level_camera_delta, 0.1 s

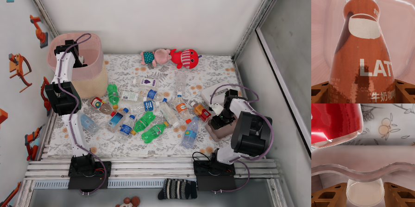R 364 926 394, 0 100 -1, 90 1 45, 38. L -394 837 639, -5 99 15, 96 0 26, 55. Camera 958, 2 87 49, 100 -2 0

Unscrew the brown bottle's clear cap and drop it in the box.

R500500500500500500498 L503525500495505497499
